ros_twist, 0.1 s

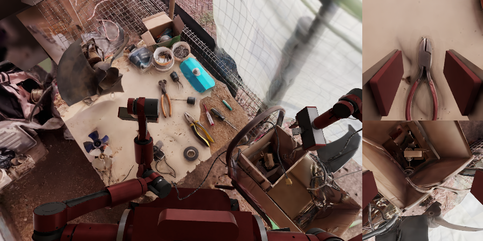R 422 -452 98, 0 11 -99, 100 6 1, 92. L 495 218 57, 25 0 -97, -5 -100 -2, 39. Camera 43 43 1106, 40 0 -92, 4 -100 2

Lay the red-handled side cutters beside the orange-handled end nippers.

right_twist: {linear: {x: 0.000, y: 0.000, z: 0.000}, angular: {x: 0.00, y: 0.00, z: 0.00}}
right_gripper: {position: 0.092}
left_twist: {linear: {x: 0.004, y: 0.001, z: -0.002}, angular: {x: 0.00, y: 0.00, z: 0.00}}
left_gripper: {position: 0.039}
